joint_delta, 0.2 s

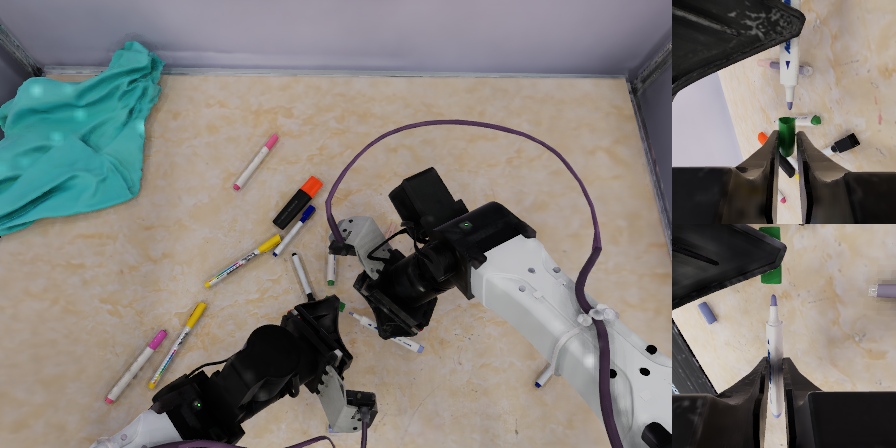R joints 28 107 80 -56 -32 -29, 268 -79 86, -18 53 -83, 81 -40 -43, 12. L joints -50 91 37 22 3 76, 289 -8 85, 49 -69 -53, -53 25 -81, 11. Camera 163 -17 747, 36 1 -93, 1 -100 -1

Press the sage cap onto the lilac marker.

R500500500500500500488 L494513506507497498489
